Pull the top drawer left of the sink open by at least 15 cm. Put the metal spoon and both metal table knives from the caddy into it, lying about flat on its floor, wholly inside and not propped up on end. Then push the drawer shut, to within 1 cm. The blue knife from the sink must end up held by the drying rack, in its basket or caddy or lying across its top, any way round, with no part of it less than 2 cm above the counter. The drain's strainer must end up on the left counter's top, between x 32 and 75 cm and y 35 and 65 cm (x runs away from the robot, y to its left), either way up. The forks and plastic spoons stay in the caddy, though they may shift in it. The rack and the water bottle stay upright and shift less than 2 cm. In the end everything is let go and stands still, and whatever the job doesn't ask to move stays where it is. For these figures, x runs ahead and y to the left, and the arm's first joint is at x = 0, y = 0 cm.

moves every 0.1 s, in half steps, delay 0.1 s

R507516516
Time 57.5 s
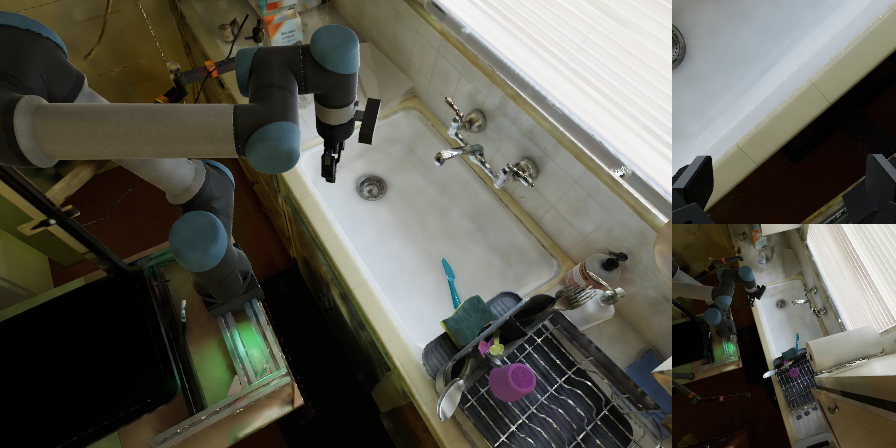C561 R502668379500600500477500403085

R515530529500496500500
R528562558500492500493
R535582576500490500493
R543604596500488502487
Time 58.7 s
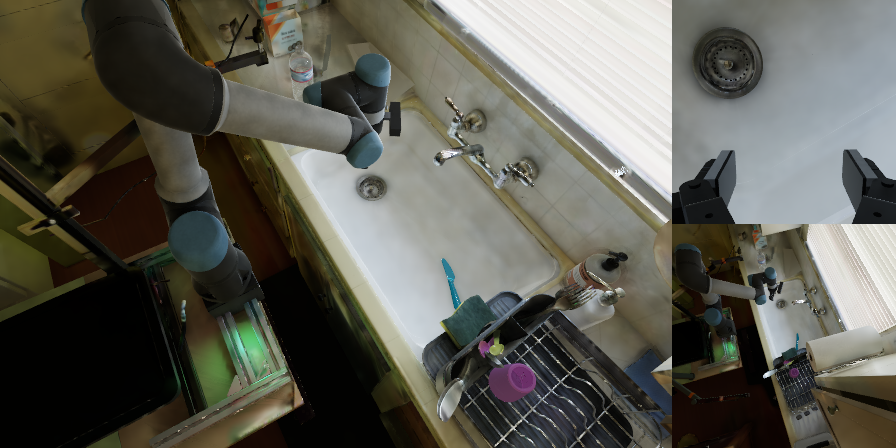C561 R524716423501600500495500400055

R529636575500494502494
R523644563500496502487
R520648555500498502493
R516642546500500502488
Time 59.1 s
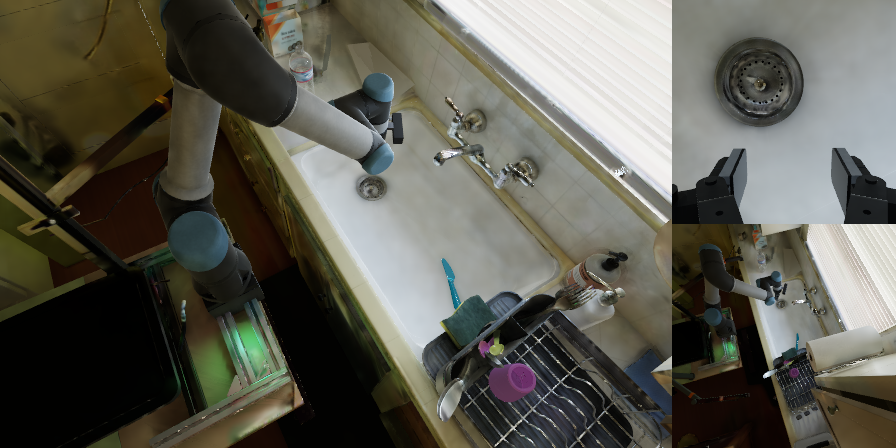C561 R529741435500600500498500400042

R515632541500500502494
R511600530500500500492
R506574522
R500534510
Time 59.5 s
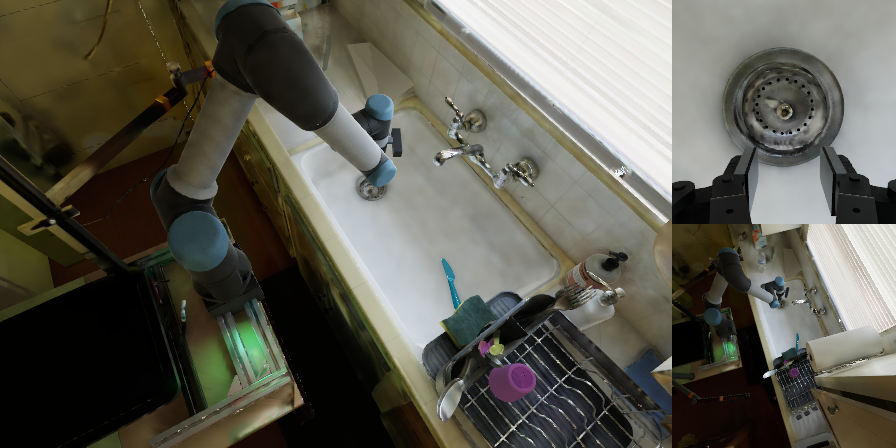C561 R532760441501600501498501400034

R497516504
R496504499
R496502499
R496502499
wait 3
R502520498
R505538497
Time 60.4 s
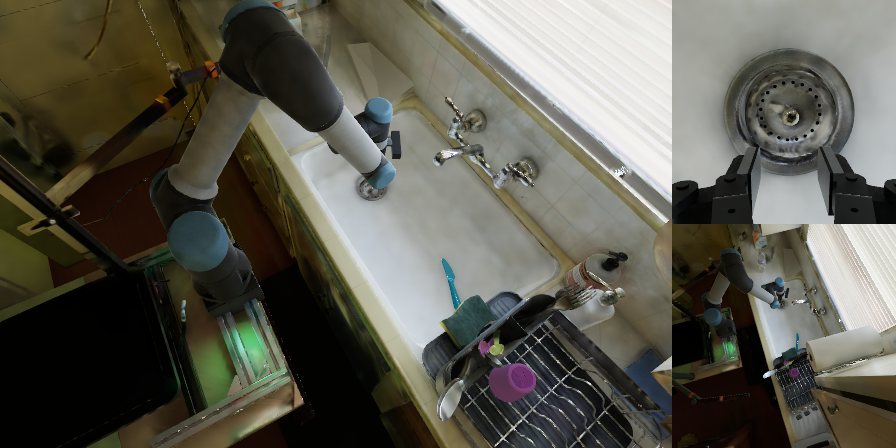C561 R532762442500600500498500400034

R511566496
R513580494
R513578496
R509566498
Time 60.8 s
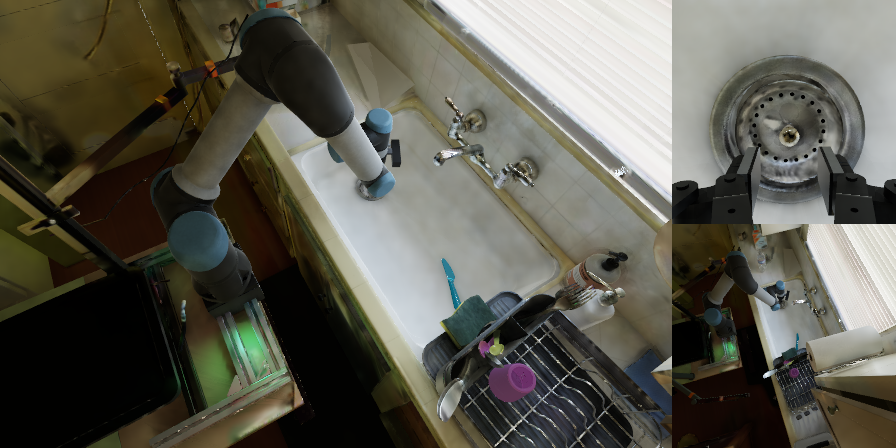C561 R534775441500600500498500400034

R506548499
R504540499
R504522499500500500466
R502510498500500500466
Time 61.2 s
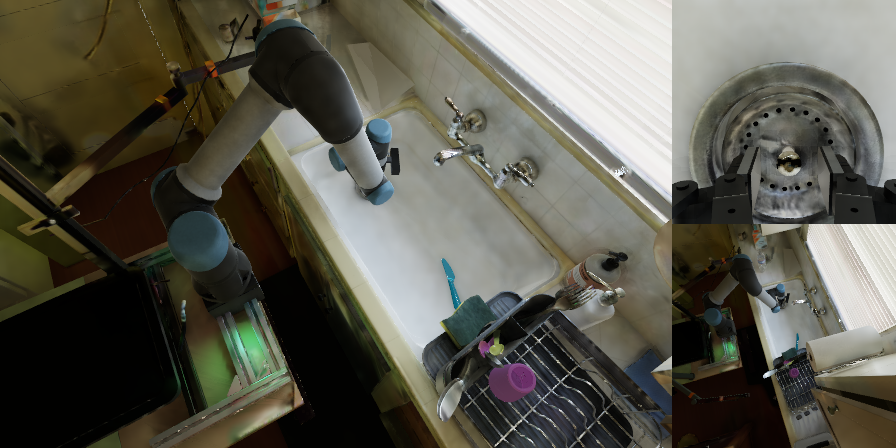C561 R534782441500600500498500400033

R504502499500500500467
R502502498500500500481
R502502498500500500488
R502502498500500500488
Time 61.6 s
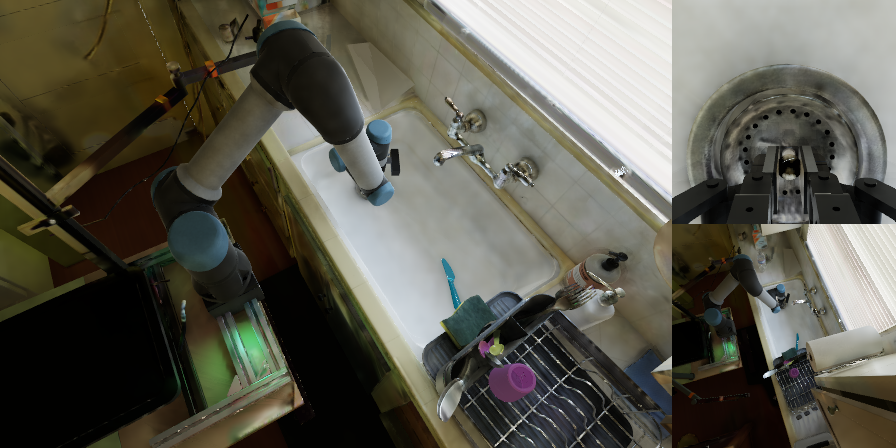C561 R534782441500600500498500400012

R502502498500500500488
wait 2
R500482498
R500462498
R497422504
R496398511
R492366519
R492352523
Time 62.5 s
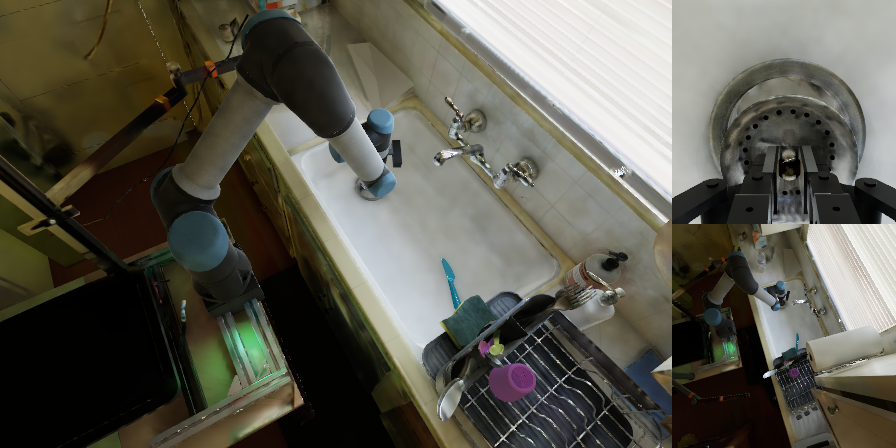C561 R534769442500600500498500400012

R489342526
R489342526
R485346538
R483346546
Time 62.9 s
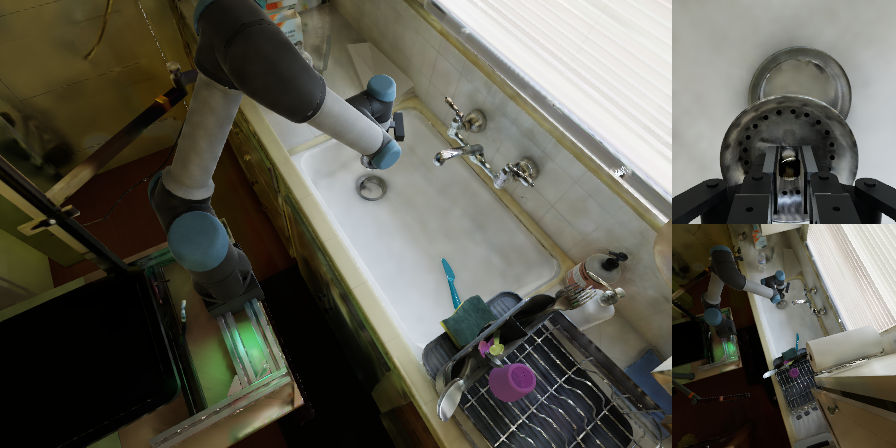C561 R531739446499600500498500400012

R468364571
R459376588
R442412613
R436436624
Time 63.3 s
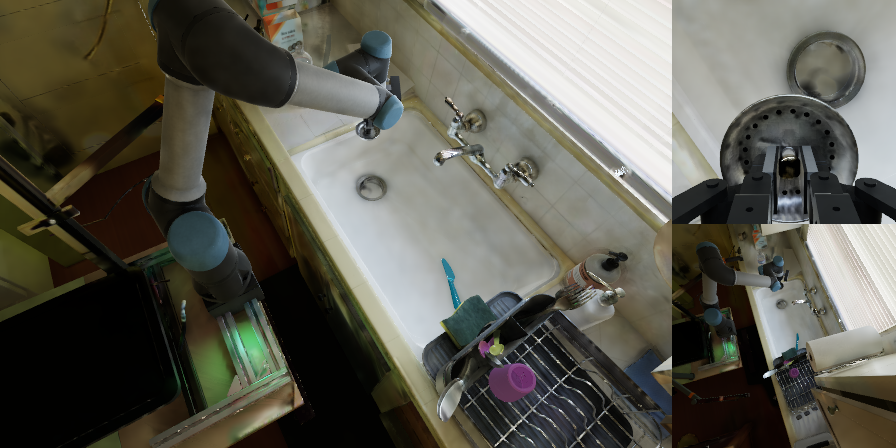C561 R525718461500600500498500400012

R428470635
R426484637
R428508635
R431520631
